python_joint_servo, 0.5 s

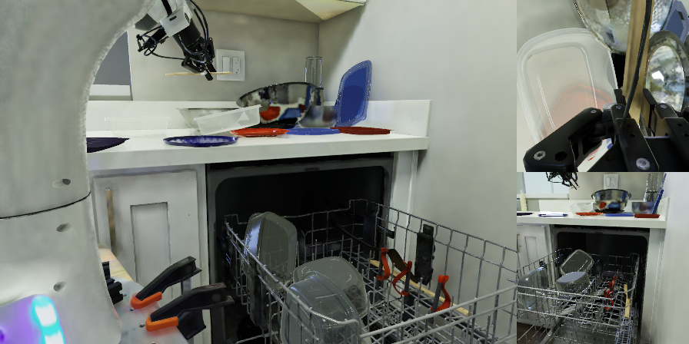R joints 59 23 -5 -93 -41 142 159, 517 602 190, 64 15 -75, 73 18 66, 20. Camera 2 -328 93, 59 78 -20, 80 -60 0
arm.servo_j([1.028, 0.400, -0.094, -1.618, -0.707, 2.482, 2.770])
arm.gripper.move(0.020)

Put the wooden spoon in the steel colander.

arm.servo_j([1.111, 0.630, -0.166, -1.297, -0.598, 2.409, 2.724])
arm.gripper.move(0.000)
